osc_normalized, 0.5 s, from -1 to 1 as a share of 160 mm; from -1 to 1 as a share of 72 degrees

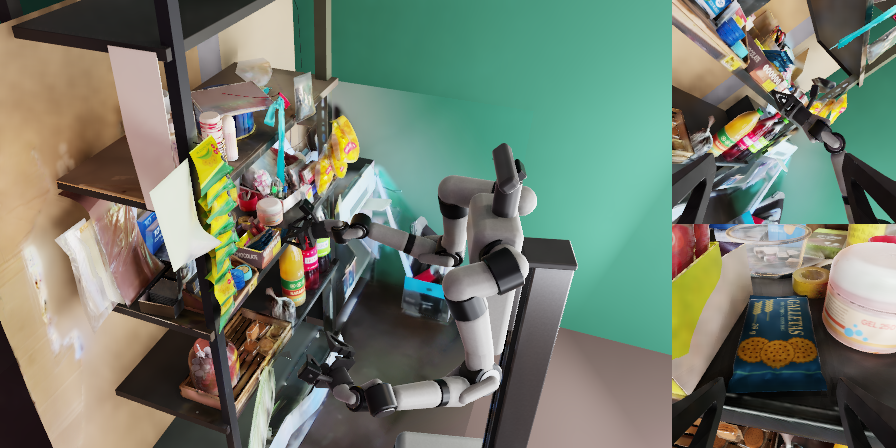R 629 -316 14, 96 -10 -27, -10 -99 1, 71. L 459 194 36, 53 -83 16, -55 -20 81, 81. Base. Camera 287 1333 1197, 9 -82 -56, -99 -11 0

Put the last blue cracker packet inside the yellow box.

[0.180, -0.024, 0.013, 0.004, -0.008, -0.005, -0.48, 0.000, 0.000, 0.000, 0.000, 0.000, 0.000, -0.77, 0.000, 0.000, 0.000]
